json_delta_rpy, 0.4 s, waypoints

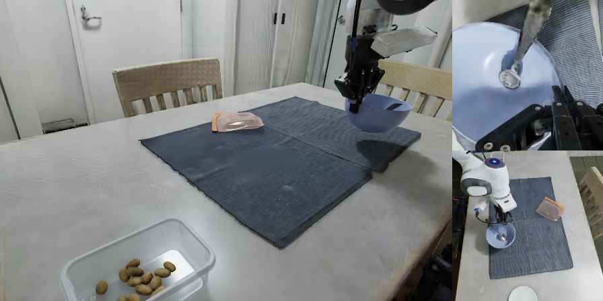R 474 -145 108, -5 -16 -99, 26 95 -17, 5. Camera 186 514 314, 67 -59 -46, -64 -77 5

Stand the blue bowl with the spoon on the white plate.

{"arm": {"position": {"x": 43.1, "y": -149.7, "z": 0.1}, "rotation": {"roll": 0.1, "pitch": 0.2, "yaw": 0.0}, "grip": 0.00}}
